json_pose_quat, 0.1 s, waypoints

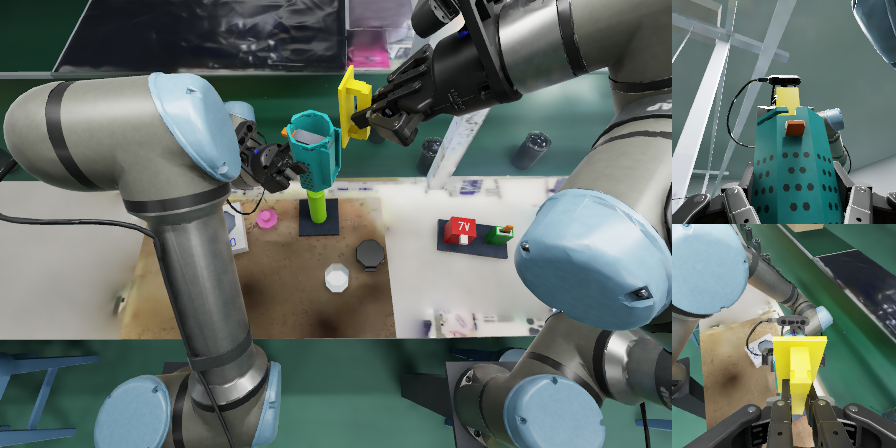R 364 -28 445, 28 67 -69, 93 -36 3, 15. L 400 49 327, -30 -63 71, -91 40 -3, 69. Camera 72 7 749, 41 1 -91, 0 -100 -1
{"right": {"position": [0.364, -0.028, 0.445], "rotation": [0.214, -0.754, -0.524, -0.333], "gripper": 0.015}, "left": {"position": [0.400, 0.049, 0.327], "rotation": [0.772, 0.194, -0.325, 0.510], "gripper": 0.069}}

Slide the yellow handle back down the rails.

{"right": {"position": [0.375, -0.012, 0.448], "rotation": [0.232, -0.750, -0.509, -0.351], "gripper": 0.000}, "left": {"position": [0.400, 0.049, 0.326], "rotation": [0.771, 0.196, -0.329, 0.509], "gripper": 0.029}}
